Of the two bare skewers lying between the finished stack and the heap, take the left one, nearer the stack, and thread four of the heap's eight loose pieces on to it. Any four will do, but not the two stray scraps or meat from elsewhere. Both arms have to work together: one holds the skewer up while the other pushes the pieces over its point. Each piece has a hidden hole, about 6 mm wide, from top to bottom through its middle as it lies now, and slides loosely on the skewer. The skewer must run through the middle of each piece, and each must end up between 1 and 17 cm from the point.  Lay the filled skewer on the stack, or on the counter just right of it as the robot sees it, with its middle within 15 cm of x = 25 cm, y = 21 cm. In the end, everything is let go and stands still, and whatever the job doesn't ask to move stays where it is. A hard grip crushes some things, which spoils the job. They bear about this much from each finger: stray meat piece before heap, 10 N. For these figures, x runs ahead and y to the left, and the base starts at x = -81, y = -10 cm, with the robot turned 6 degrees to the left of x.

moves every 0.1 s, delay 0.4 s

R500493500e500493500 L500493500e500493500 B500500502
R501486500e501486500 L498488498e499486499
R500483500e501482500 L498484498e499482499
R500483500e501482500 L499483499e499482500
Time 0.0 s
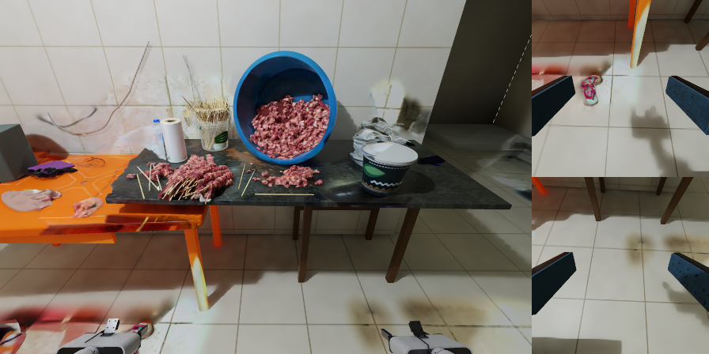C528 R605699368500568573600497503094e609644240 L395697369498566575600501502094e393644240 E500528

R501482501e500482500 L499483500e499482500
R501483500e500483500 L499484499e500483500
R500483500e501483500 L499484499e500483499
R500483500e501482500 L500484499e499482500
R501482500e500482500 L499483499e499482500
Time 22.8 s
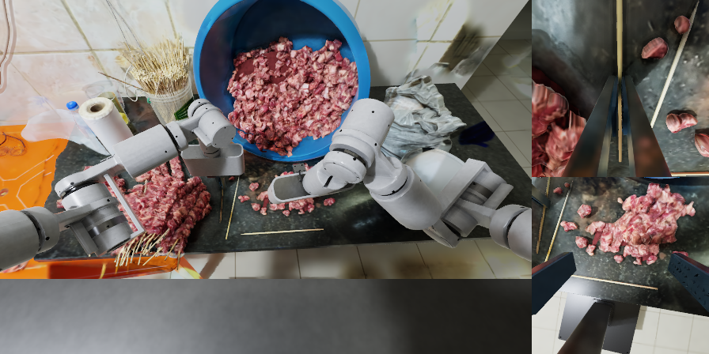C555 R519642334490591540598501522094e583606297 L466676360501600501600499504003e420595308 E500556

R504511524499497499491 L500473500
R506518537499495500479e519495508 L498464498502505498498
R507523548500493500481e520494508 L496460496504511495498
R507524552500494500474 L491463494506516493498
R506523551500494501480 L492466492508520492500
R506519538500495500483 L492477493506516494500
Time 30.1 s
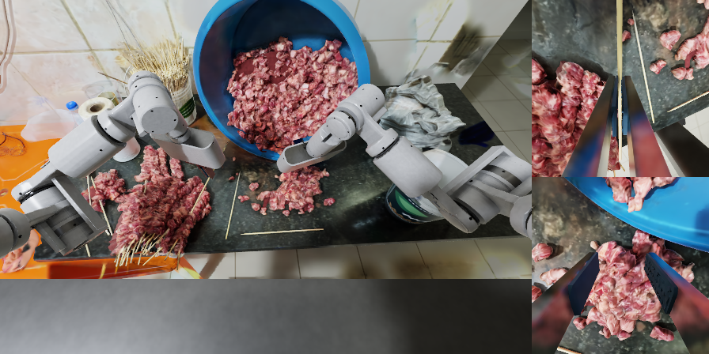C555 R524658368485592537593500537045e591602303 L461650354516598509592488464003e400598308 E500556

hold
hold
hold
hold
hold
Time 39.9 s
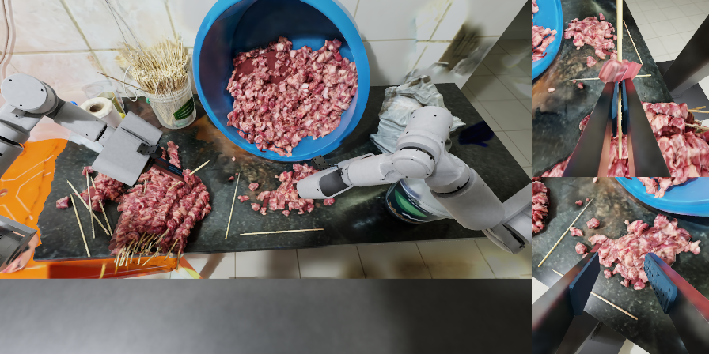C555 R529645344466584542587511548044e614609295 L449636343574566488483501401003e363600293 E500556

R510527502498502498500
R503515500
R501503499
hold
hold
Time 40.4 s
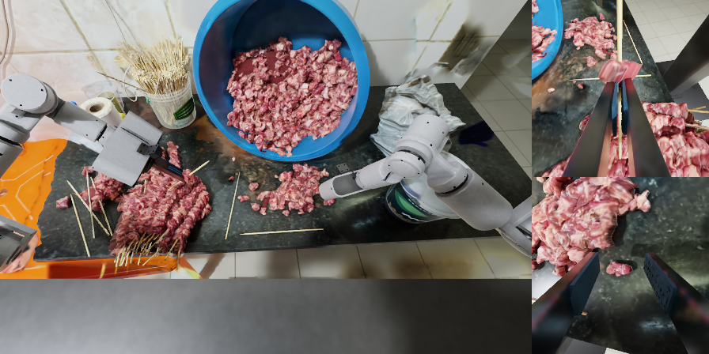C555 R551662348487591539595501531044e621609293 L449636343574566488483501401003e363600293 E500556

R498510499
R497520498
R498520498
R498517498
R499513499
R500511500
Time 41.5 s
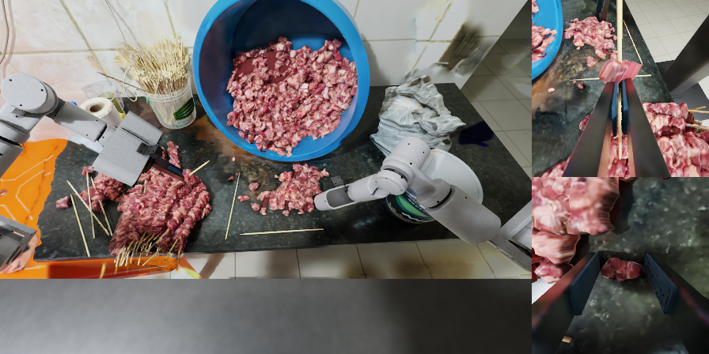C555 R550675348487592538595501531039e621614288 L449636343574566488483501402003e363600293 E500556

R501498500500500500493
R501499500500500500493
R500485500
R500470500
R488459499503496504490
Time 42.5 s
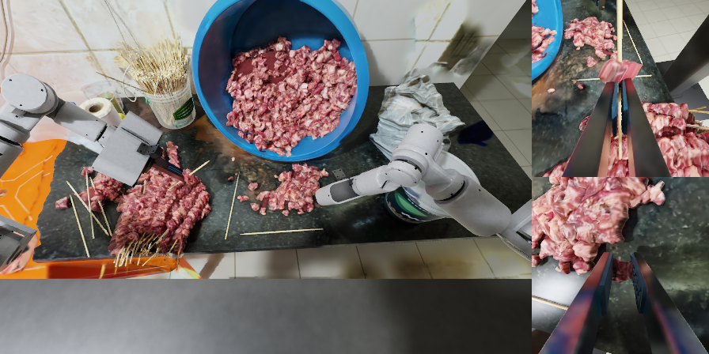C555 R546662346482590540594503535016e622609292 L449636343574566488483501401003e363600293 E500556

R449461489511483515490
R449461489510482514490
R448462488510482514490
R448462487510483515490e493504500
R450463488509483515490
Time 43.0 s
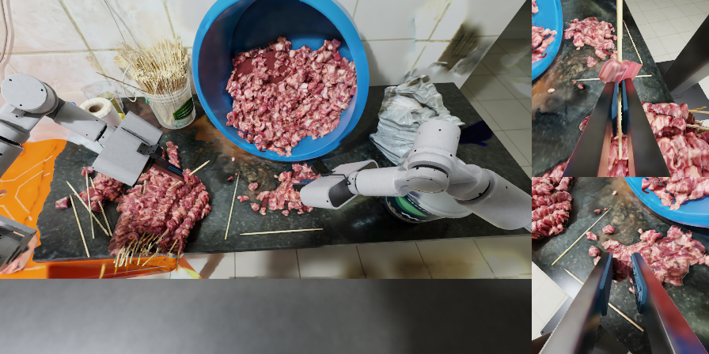C555 R520640340447573544575517563016e627602297 L449636343574566488483501401003e363600293 E500556

R451465489509484515490
R460475496506490510490
R469484503502495504490
R474489506
R477492508
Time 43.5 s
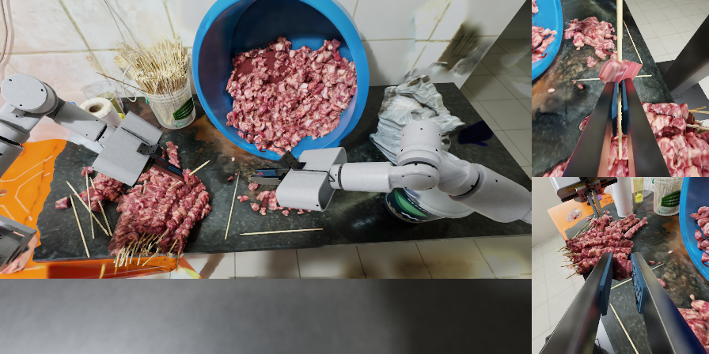C555 R492620334417546532544519588016e625599300 L449636343574566488483501401003e363600293 E500556

R487496505
R497498500
hold
hold
R496499502
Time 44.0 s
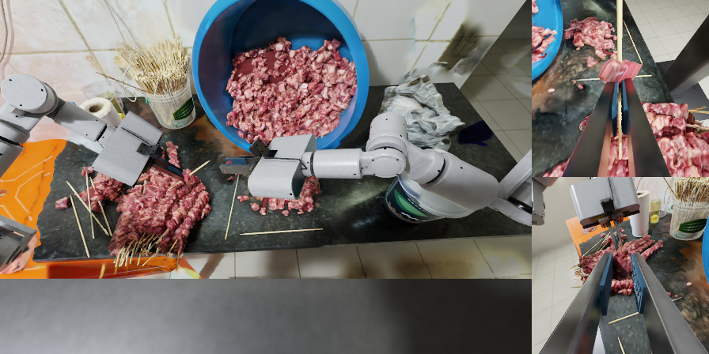C555 R477613336412539527536518591016e614598304 L449636343574566488483501401003e363600293 E500556

R493499503
R493499503
R493499503
R493498503
R493498502
R492498503
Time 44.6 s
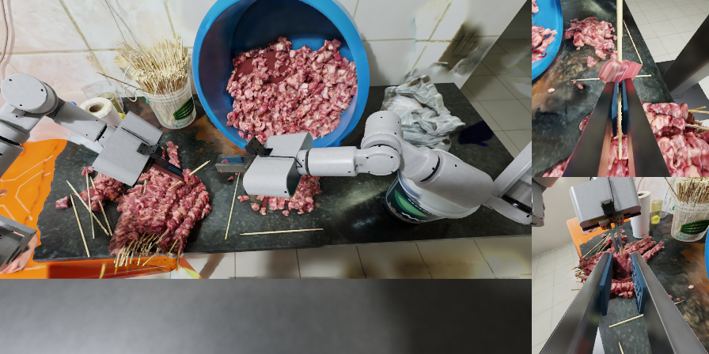C555 R475612337412539527536518591016e612597305 L449636343574566488483501401003e363600293 E500556

R492499503
R493498503
R493498503
R493501502
R493504502
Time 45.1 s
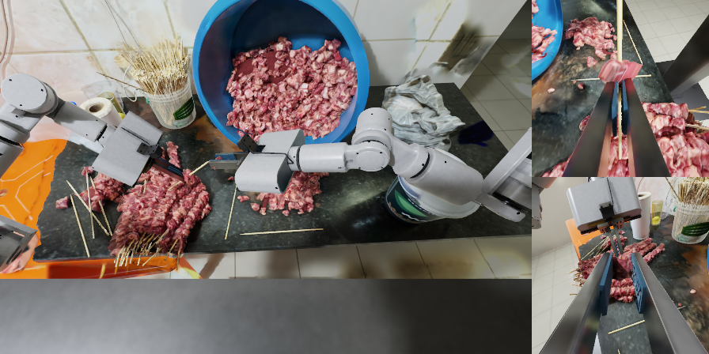C555 R471612338412539527536518591016e608597306 L449636343574566488483501401003e363600293 E500556

R492505502
R492505501
R493505501
R494506501
R494506501
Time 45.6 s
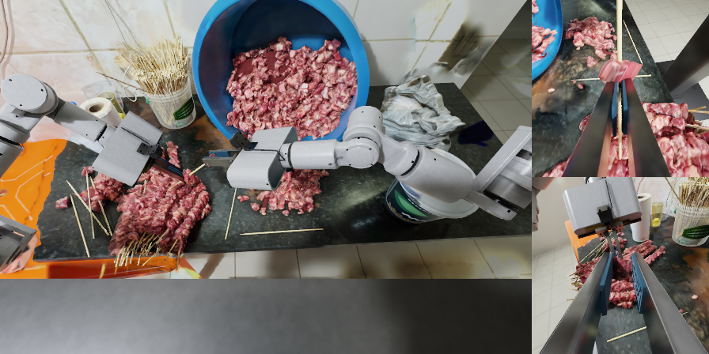C555 R468612340412539527536518591016e604597306 L449636343574566488483501401003e363600293 E500556

R494506500
R494507500
R494507501
R494506501
R494506500
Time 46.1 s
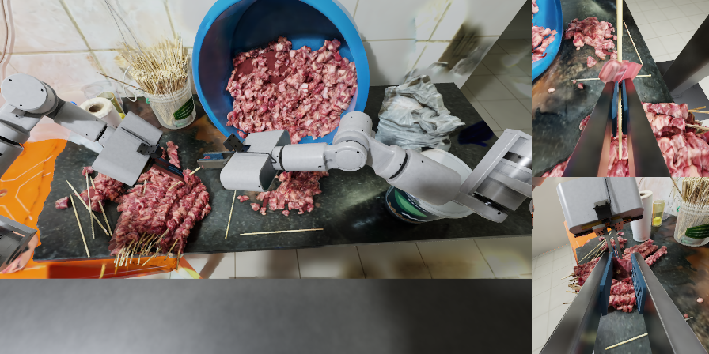C555 R464615341412539527536518591016e601598305 L449636343574566488483501401003e363600293 E500556

R497503500
hold
hold
hold
hold
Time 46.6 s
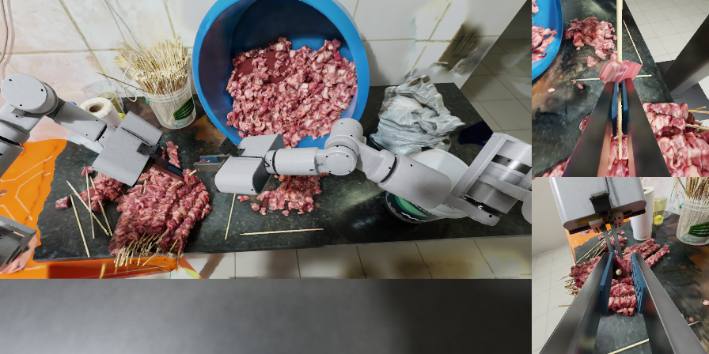C555 R461619342412539527536518591016e598599305 L449636343574566488483501401003e363600293 E500556

hold
R500500500500500500514
R500500500500500500511
hold
hold
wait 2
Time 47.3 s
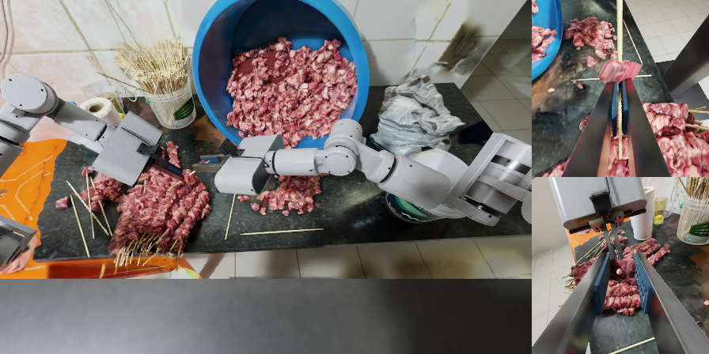C555 R461619341412539527536518591025e598599304 L449636343574566488483501401003e363600293 E500556

R512497495500500500508
R525494491500500500508
R535499490498504497513
R542506491496508493509
R531518499494512488500
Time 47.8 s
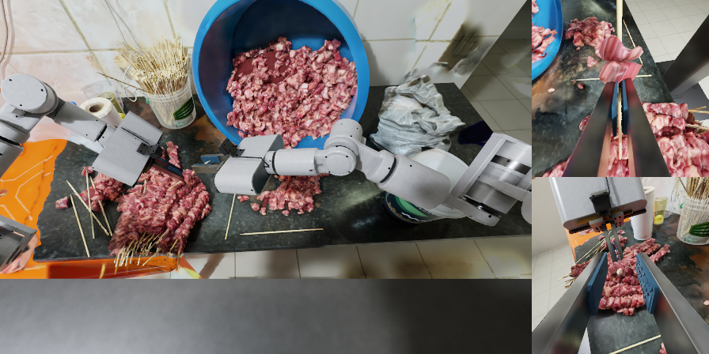C555 R462618341412539527536518591030e599599304 L449636343574566488483501401003e363600293 E500556

R520528505491517485500
R515529505491518485494
R516530504490517484494
R515529503490517484494
R516529503490517484500
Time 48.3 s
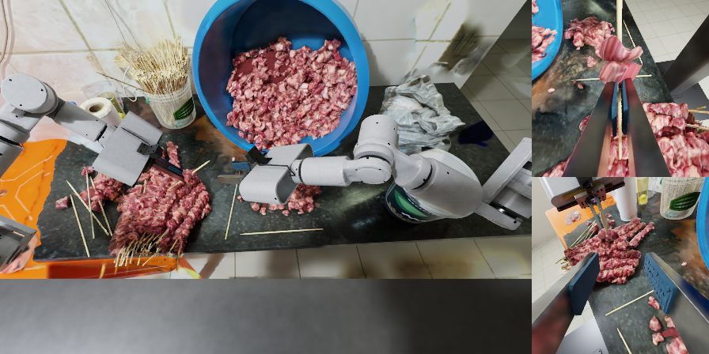C555 R479624338423553536552520583044e606600303 L449636343574566488483501402003e363600293 E500556

R514532504490517484495
R513536504490518484500
R511543503491516486500
R510549504492514487500
R505539502495508493500
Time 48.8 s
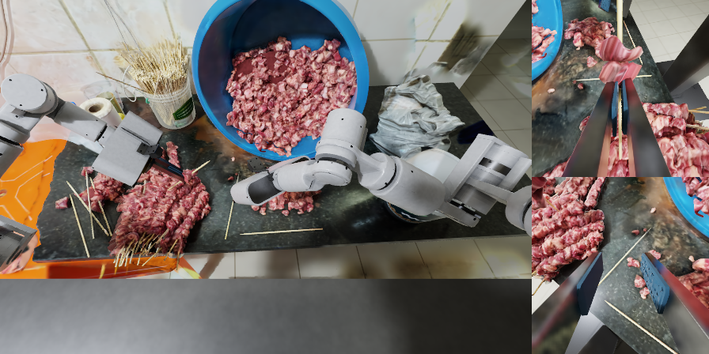C555 R488641340457579543582514556037e587599303 L449636343574566488483501401003e363600293 E500556

R499527500498502498500e492510489
R500514499e496507493
R500504499
hold
hold
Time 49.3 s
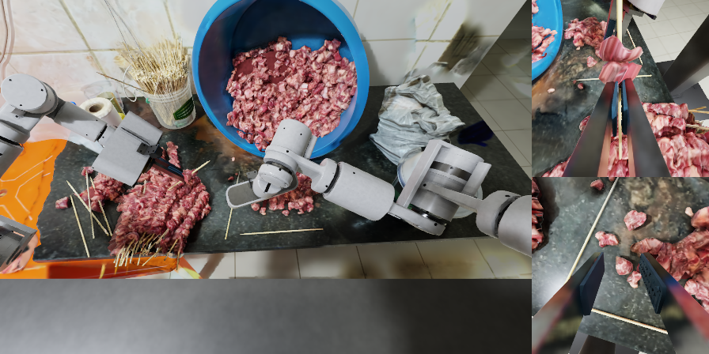C555 R492662342485591538594501534035e571598299 L449636343574566488483501401003e363600293 E500556

hold
R500510500
R500520500
R501520499
R501516500
R500513500
R500511499
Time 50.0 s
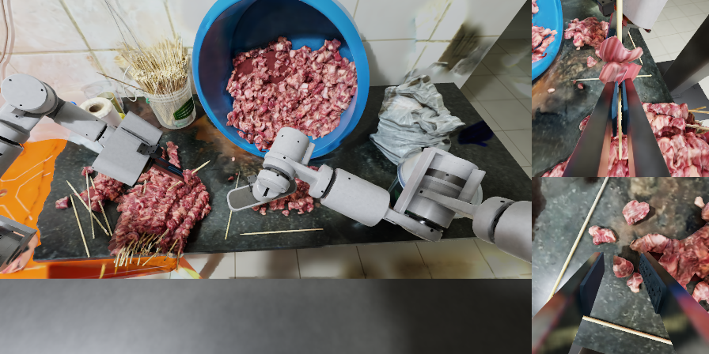C555 R492668343485591538594501534035e570601297 L449636343574566488483501401003e363600293 E500556

R500506500500500500475
R500501500500500500475
R500501500500500500485
R500500500500500500489
R500500500500500500489
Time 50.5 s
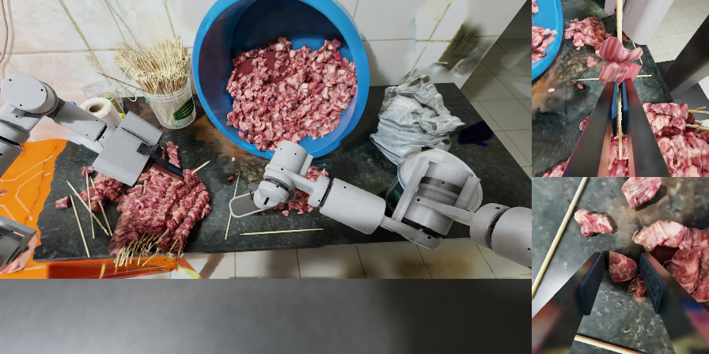C555 R493675342486591538594501534030e570603295 L449636343574566488483501402003e363600293 E500556

R500500500500500500489
R500487500
R500474499
R499462499502497503490
R498454498504494506490
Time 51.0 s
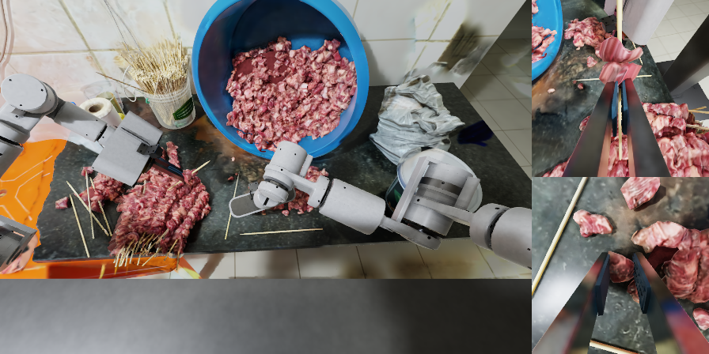C555 R493675343486591538594501534020e571603295 L449636343574566488483501401003e363600293 E500556

R497457496507489510490
R496462494509484514490
R497465493510483515490
R497465493510484515490
R497465493510484514490
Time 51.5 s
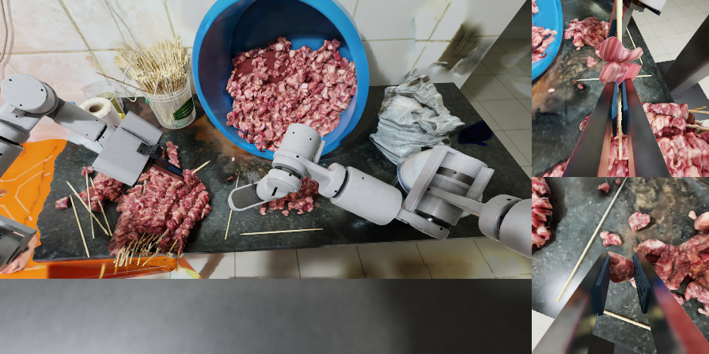C555 R491657341476588541591506541020e577601299 L449636343574566488483501401003e363600293 E500556

R497464493510483515490
R496463492509483515490e544501495
R495463492509483515490e540498495
R497466493509485514490
R497467493508485514490
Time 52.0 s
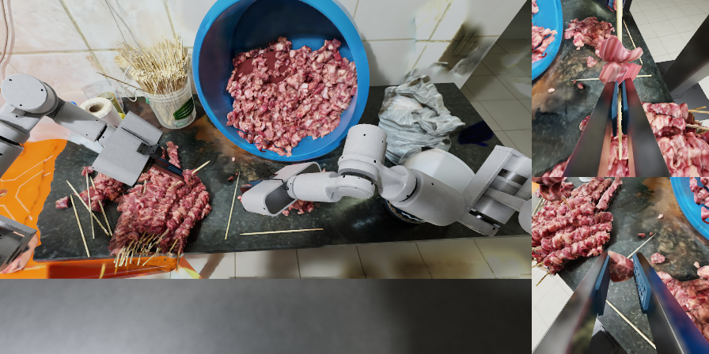C555 R488637337440568542569518570020e601603301 L449636343574566488483501401003e363600293 E500556

R488474500506490510490
R483483507502496505490
R480488507501497502490
R480491508
R488496505
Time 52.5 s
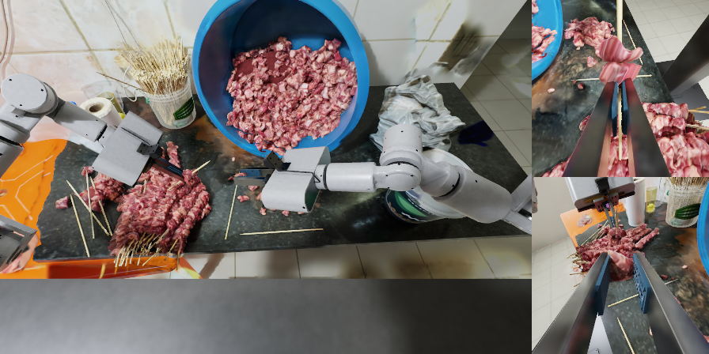C555 R485618333414542529540518590020e619601300 L449636343574566488483501402003e363600294 E500556

R497499501
hold
hold
hold
R497499501
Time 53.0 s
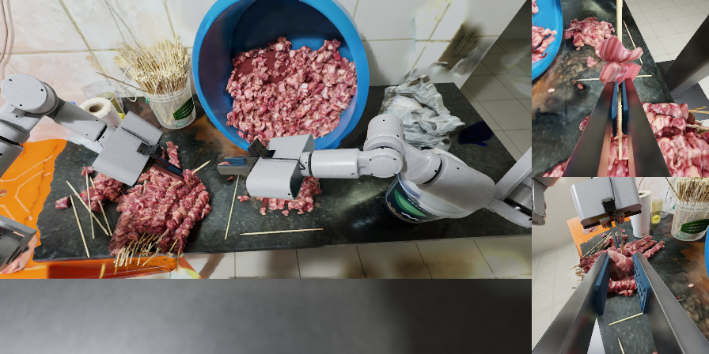C555 R477613336412539527536518592020e614599304 L449636343574566488483501401003e363600293 E500556

R493498503
R491498503
R491498503
R492498503
R492498503
R491498503
R491497503
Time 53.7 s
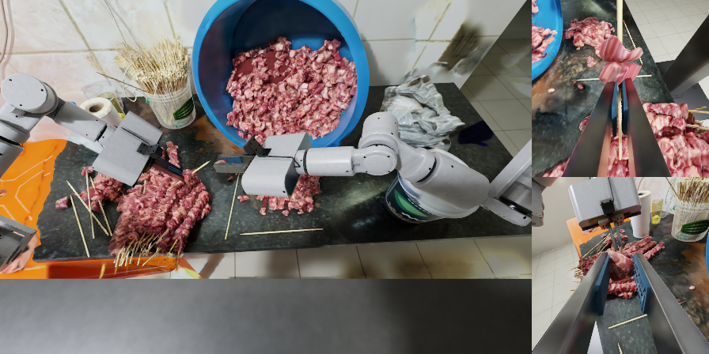C555 R474613337412539527536518592020e611598304 L449636343574566488483501401003e363600293 E500556

R492500503
R493504502
R493505501
R492505502
R493505502
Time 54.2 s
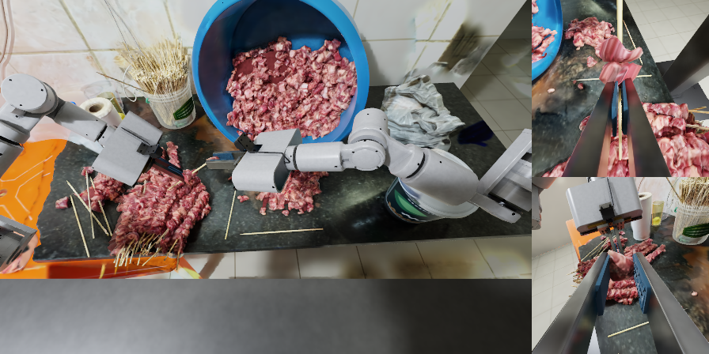C555 R470612339412539527536518592020e606598305 L449636343574566488483501401003e363600293 E500556

R493506500
R494506500
R494506501
R494506501
R493506501
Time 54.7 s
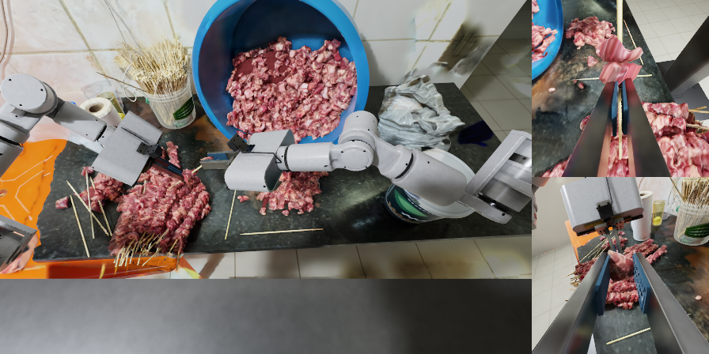C555 R466615340412539527536518591020e603598305 L449636343574566488483501401003e363600293 E500556

R494507501
R494506501
R496503500
hold
hold
